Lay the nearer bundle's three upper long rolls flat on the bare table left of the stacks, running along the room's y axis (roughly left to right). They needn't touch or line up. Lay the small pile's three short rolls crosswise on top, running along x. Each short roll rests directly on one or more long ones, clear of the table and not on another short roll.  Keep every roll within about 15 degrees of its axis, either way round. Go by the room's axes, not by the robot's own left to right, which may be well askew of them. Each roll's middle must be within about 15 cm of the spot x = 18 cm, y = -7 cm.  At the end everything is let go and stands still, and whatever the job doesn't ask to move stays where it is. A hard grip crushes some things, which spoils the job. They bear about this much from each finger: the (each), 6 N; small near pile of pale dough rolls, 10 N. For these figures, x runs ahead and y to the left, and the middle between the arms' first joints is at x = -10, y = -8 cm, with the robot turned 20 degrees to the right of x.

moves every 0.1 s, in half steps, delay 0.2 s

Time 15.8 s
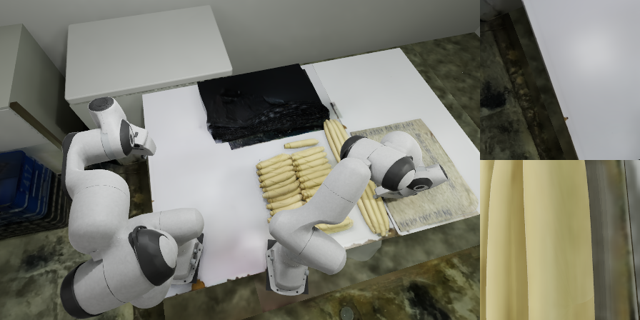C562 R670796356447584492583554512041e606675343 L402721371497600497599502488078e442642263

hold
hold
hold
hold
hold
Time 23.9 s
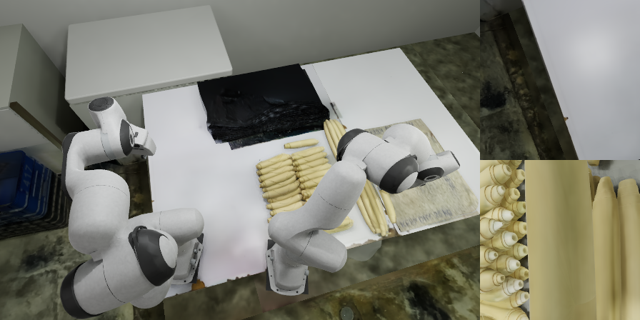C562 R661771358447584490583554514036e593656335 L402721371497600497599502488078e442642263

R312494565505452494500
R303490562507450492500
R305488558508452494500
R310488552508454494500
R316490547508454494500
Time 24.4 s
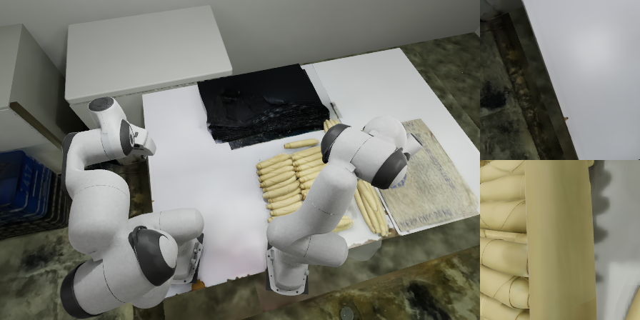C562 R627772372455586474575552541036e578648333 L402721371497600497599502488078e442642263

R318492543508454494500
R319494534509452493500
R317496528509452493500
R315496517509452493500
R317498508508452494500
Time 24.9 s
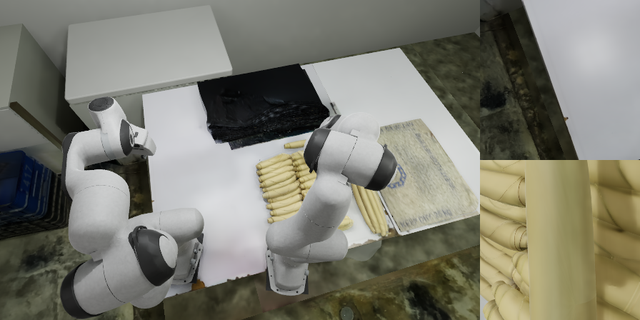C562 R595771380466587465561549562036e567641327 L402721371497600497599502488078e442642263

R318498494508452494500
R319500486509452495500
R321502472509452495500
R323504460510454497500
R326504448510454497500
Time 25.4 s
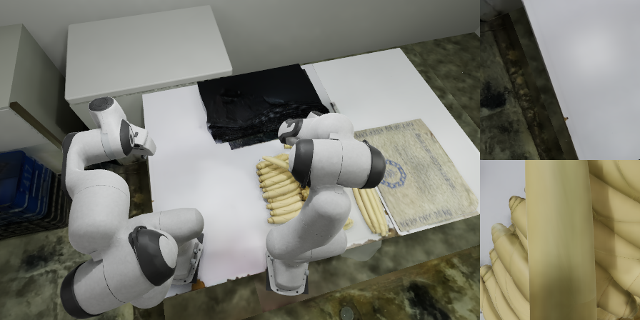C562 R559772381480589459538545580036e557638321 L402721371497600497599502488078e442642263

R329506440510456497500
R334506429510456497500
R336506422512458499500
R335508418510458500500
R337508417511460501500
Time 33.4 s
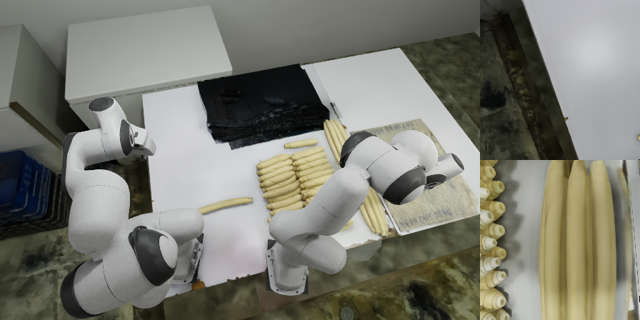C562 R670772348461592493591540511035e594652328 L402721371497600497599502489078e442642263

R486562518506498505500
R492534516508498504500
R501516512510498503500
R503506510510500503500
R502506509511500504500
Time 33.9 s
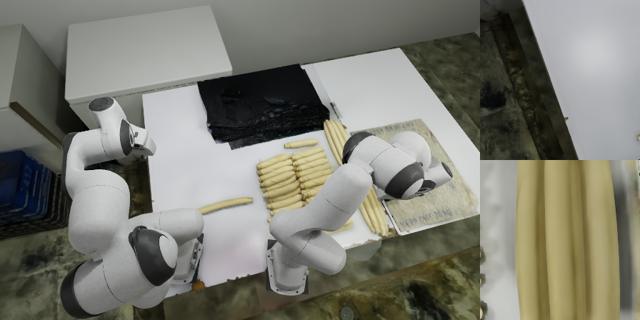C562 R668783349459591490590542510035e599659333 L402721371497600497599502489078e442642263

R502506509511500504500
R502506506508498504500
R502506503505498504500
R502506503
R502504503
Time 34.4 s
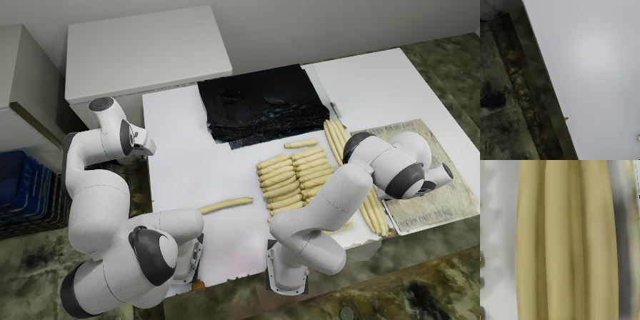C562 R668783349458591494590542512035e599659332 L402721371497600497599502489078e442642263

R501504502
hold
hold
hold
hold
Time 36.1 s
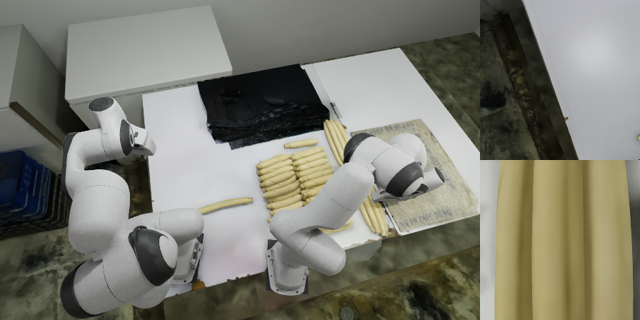C562 R665794350455589492588545514035e602664335 L402721371497600497599502489078e442642263

R492508496
R492508496
R492508496
R492508496501500494494
R492508496501500494494
R492506496
R496504495
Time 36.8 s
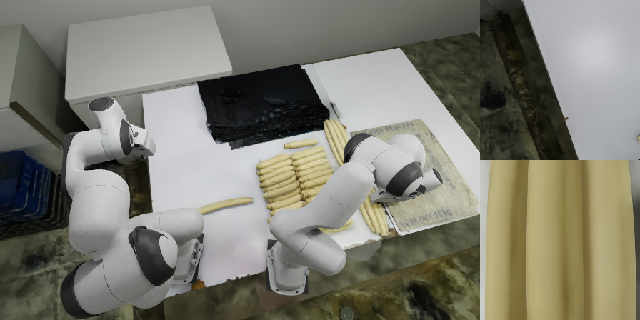C562 R664795350456589493588545514027e603664336 L402721371497600497599502489078e442642263

R495504496
R495504496
R495504496
R495504496
R495504496
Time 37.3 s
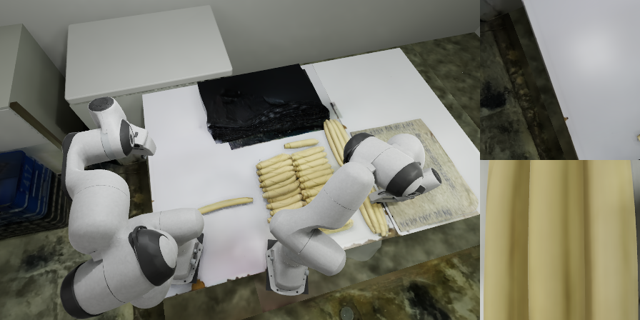C562 R664795350457590493589543514028e602664336 L402721371497600497599502489078e442642263

R495504496
R495504496
R495504496
R495504496
R495504496
R495504496
R495504496
R495504496
R495504496
R495504496
R495504496
R495504496502500499495
R495504496502500499495
R495504496
R502504496
R499504496
R499504496
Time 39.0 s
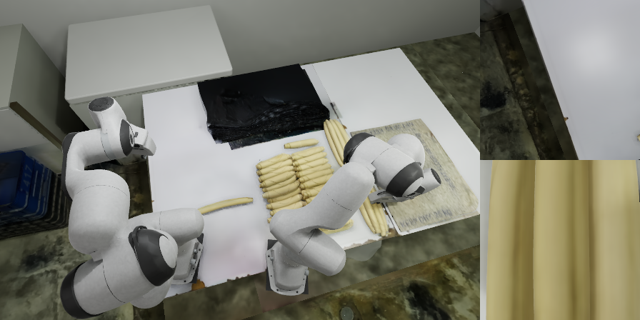C562 R664795350457590493589543514023e602663335 L402721371497600497599502489078e442642263

R499504496
R499504496
R499504496
R499504496
R499502496
R499502496
R499502496
R499502496
R499502496
R499502496
R499502496
R499502496
R499502496
R499502496
R499502496499500498512
R499502496499500498512
R498502497500500500507
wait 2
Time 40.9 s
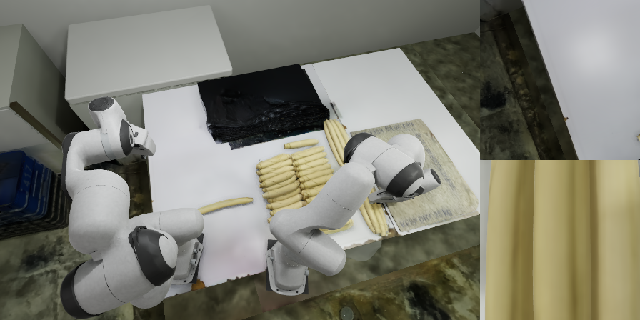C562 R664795350458590494589543514032e602663335 L402721371497600497599502489078e442642263

hold
R500502497
R500504497
R500504497
R500504497
R500504497500500500496
R500504497
R500504497
R499502498
R498502497
hold
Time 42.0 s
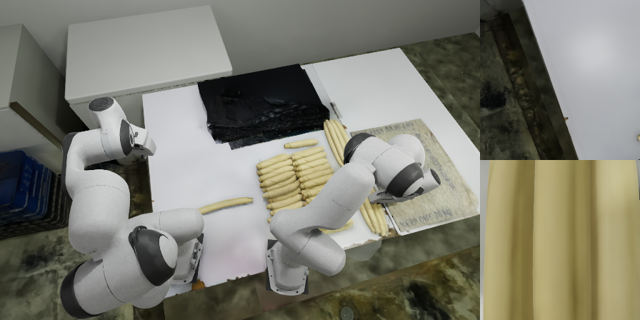C562 R664795350458591494589542514027e602663335 L402721371497600497599502489078e442642263

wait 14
R498502497498500501496
hold
hold
hold
hold
hold
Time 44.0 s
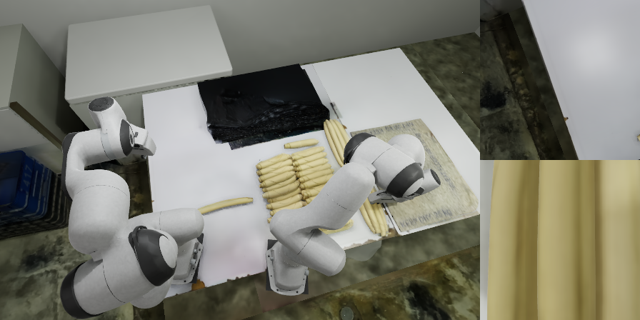C562 R663795349457590494589543514022e602663335 L402721371497600497599502489078e442642263

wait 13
R502502499499500498511
R502502499499500498511
R500502500497500500508
hold
hold
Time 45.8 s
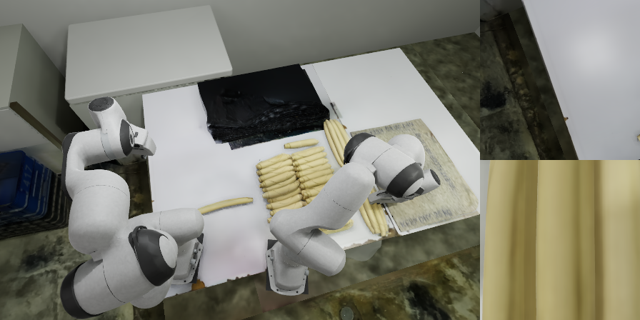C562 R663795349458590494589543514030e602663335 L402721371497600497599502489078e442642263

hold
hold
hold
R503500500499500498496
hold
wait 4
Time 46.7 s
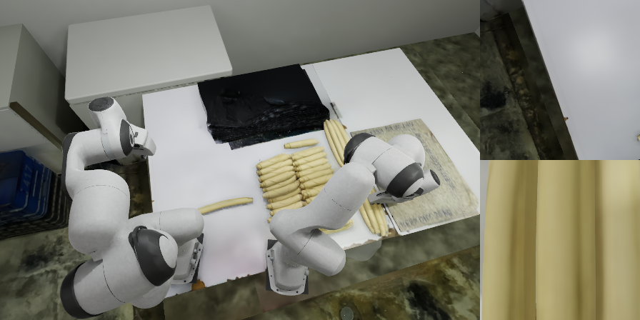C562 R663796349458590494589543514024e602663335 L402721371497600497599502489078e442642263

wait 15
R501498502500502500510
R501498502500500500510
R501500502501500502509
R501500502501500502505
R501500502501500502505
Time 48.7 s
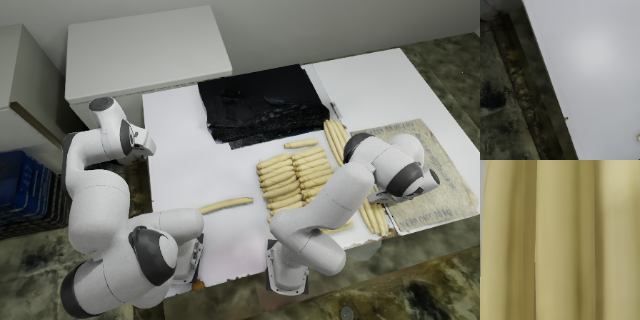C562 R663796349458591493589542514029e602664335 L402721371497600497599502489078e442642263

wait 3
R501500502501500502496
hold
hold
R501500502501500502505
hold
hold
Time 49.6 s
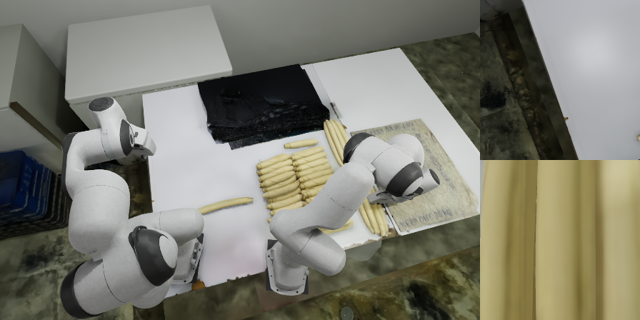C562 R664796349458591493589542514024e602664336 L402721371497600497599502489078e442642263

hold
hold
hold
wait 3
R498498501500500500496
hold
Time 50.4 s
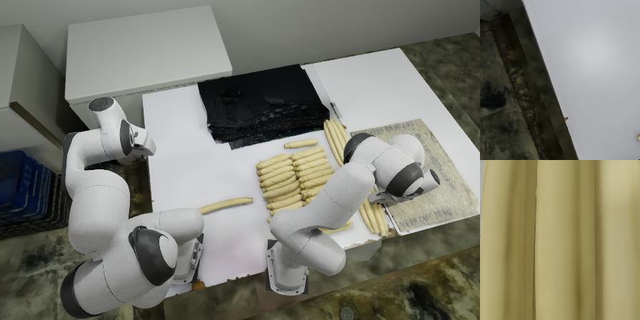C562 R664796349458590493589543514025e603664335 L402721371497600497599502489078e442642263

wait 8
R501484502
R501468502
R501444502
R500422500
R492390499
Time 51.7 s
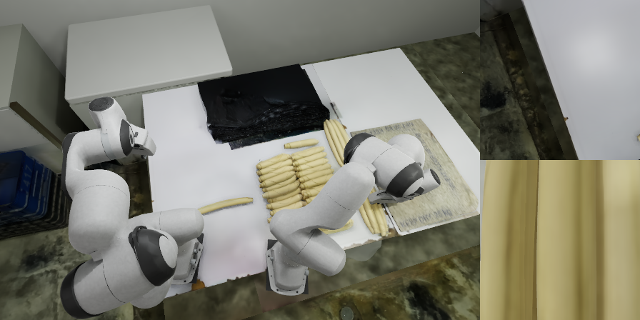C562 R664795350458590493589543514022e602662334 L402721371497600497599502489078e442642263

R483366498
R458368502
R436380506
R434420500
R444454493
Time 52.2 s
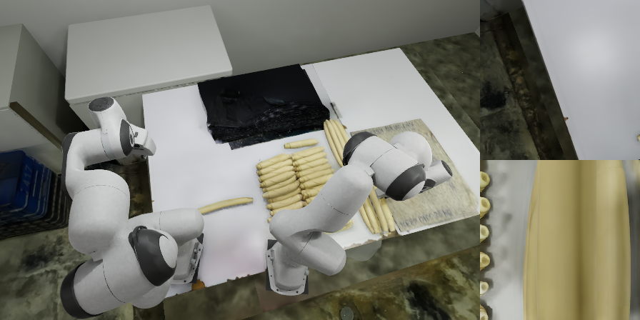C562 R665777352459591493589542515022e597655330 L402721371497600497599502489078e442642263

R458478485
R473492478
R481494479
R484492482
R485490487
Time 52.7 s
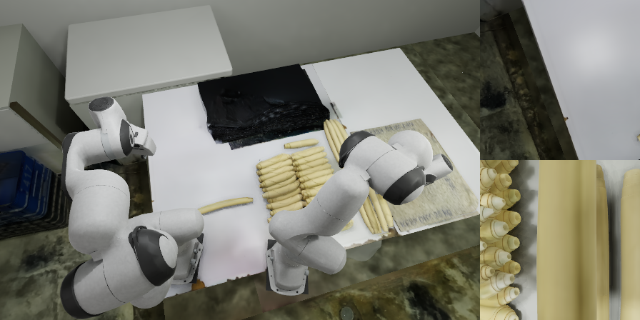C562 R660772353458590494589543515022e592650326 L402721371497600497599502489078e442642263

R488488494
R490490500
R494492502
R498496501
hold
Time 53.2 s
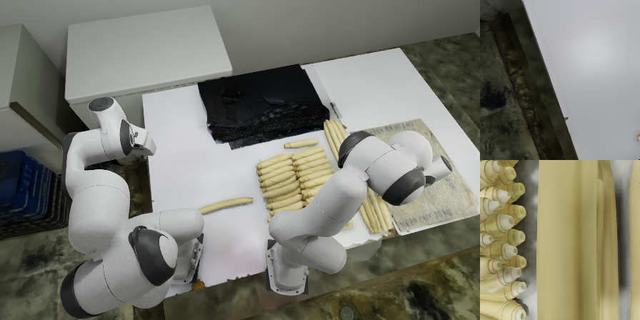C562 R657771351458590493589543514022e591648325 L402721371497600497599502489078e442642263

R503504498
R504504499
R504504499
R504504499
R504504499
R503504500
R503504500
R503504500
R469504516500490500500
R436504529502480499500
R386502553502468499500
R347498571505458496500
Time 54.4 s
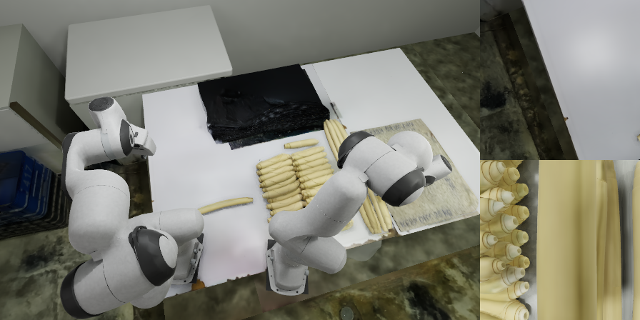C562 R656771352458590491589543515022e588647325 L402721371497600497599502489078e442642263

R322490580506452495500
R312484580508450494500
R312482575508452494500
R317482568508452494500
R321484563506452495500
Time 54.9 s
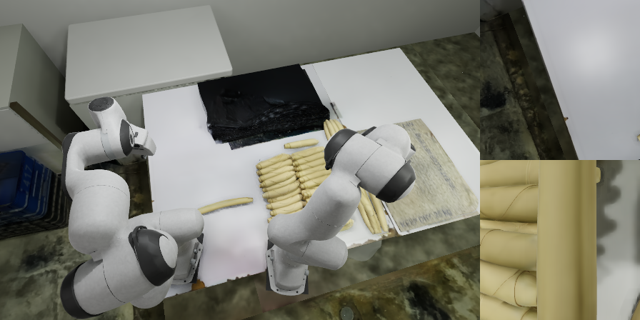C562 R627773367463590479580543541022e578643324 L402721371497600497599502489078e442642263

R325486558506452495500
R324490550506452495500
R322492545508452497500
R319494534508452497500
R320494526508452497500
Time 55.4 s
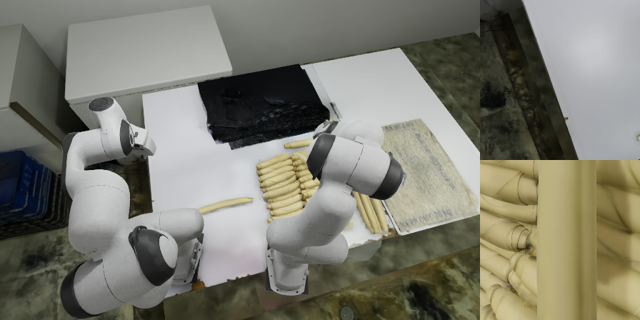C562 R593772379472591470564541566022e567639321 L402721371497600497599502488078e442642263

R319496514509452495500
R320496506509452495500
R320498493508452497500
R320498483508452497500
R321500472508454497500
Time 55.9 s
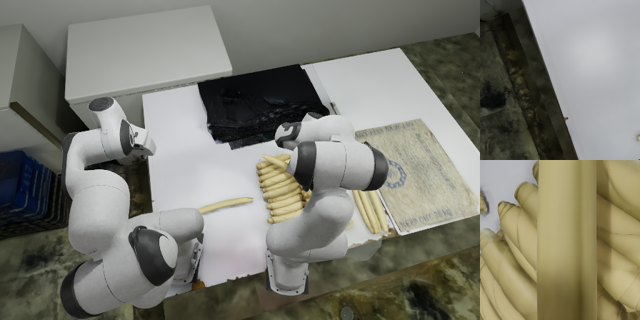C562 R558773383483592465539539583022e558638320 L402721371497600497599502488078e442642263

R323502465509454498500
R326504455509456498500
R330506450509456498500
R329508446507458499500
R329512446507458499500
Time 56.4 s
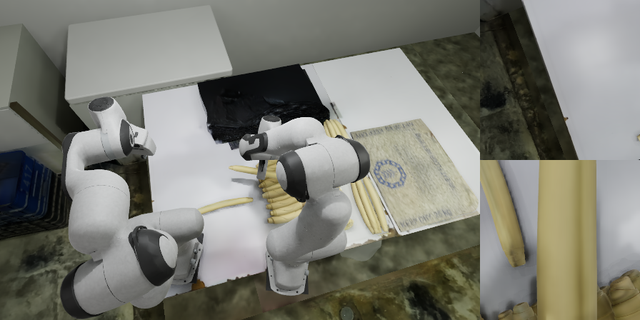C562 R523774377495593464512536592022e548638319 L402721371497600497599502488078e442642263

R330520447506458501500
R326530452506458501500
R345556466504464502500
R360582477502470503500
R401600490500480503500
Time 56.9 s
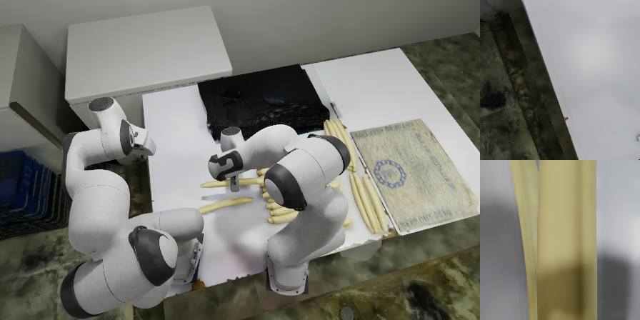C562 R492776365506595469486531594022e539640320 L402721371497600497599502488078e442642263

R434608500497488502500
R462598509497496502500
R475582514
R483560518
R485544517
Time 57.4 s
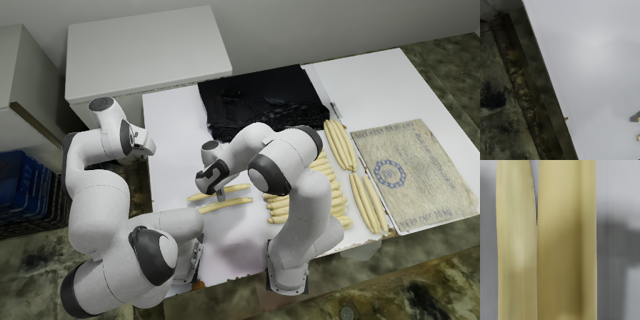C562 R481792361508595469476532592022e531648331 L402721371497600497599502488078e442642263

R483530513
R483524511
R483516511
R485512509
R486508511
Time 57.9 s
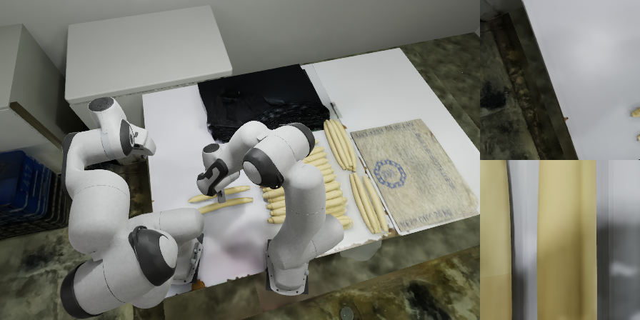C562 R481798362508595469476532592022e528652337 L402721371497600497599502488078e442642263

R486508511
R486508511
R487508510
R488508507500500500510
R491506505500500500510
R495504504500500500507
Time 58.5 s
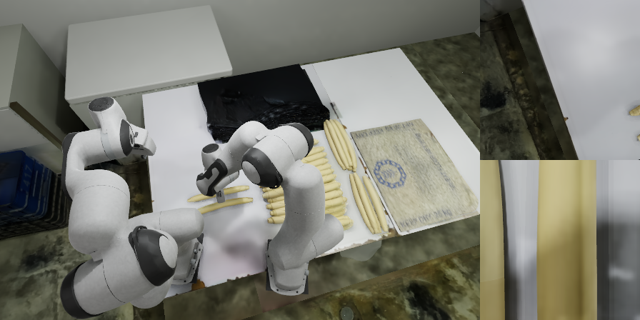C562 R479799363508595470476531592029e527653337 L402721371497600497599502488078e442642263

hold
hold
hold
hold
hold
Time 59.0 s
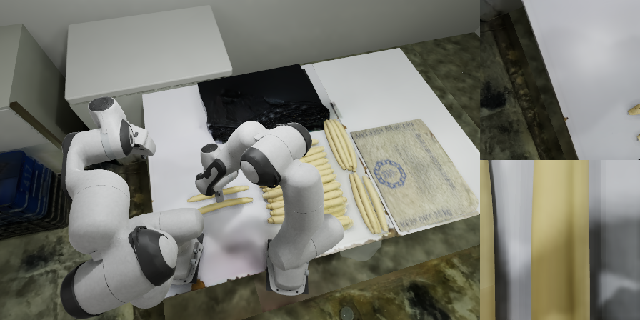C562 R479799363508595470476531592032e528653337 L402721371497600497599502488078e442642263

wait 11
R502478499
R501458502
R504424505
R506392508
R536362517498510501500
R568346526498520501500
R620370531500532503500
R660402533498538504500
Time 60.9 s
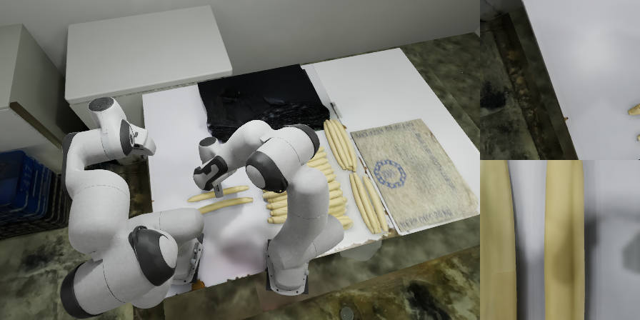C562 R482782368508595470482531593032e534646328 L402721371497600497599502488078e442642263

R684440532498542504510
R693464530496544505510
R689476531496546505506
R679478531498546507500
R673476530498546507500
